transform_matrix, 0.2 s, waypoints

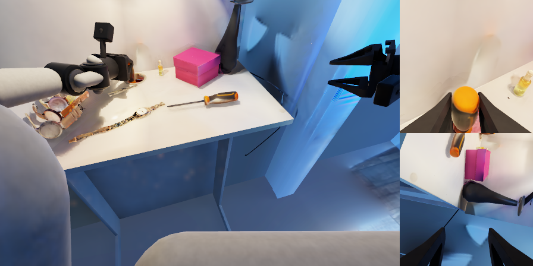R 475 -247 124, 52 79 -33, 19 28 94, 44. L 657 289 57, 93 -21 -31, -22 -98 2, 27. Base. Camera 64 62 348, 70 0 -72, 0 -100 0
right matrix: -0.832 0.189 0.521 0.475 0.554 0.276 0.785 -0.247 0.005 0.942 -0.334 0.124; gripper: 0.044
left matrix: 0.305 -0.216 0.928 0.657 -0.050 -0.976 -0.211 0.289 0.951 0.018 -0.309 0.057; gripper: 0.027
base: 0.000 0.000 0.000

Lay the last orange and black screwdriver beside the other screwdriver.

right matrix: -0.832 0.190 0.521 0.475 0.555 0.275 0.785 -0.247 0.006 0.943 -0.334 0.124; gripper: 0.046
left matrix: 0.305 -0.216 0.928 0.657 -0.050 -0.976 -0.211 0.289 0.951 0.018 -0.309 0.062; gripper: 0.017
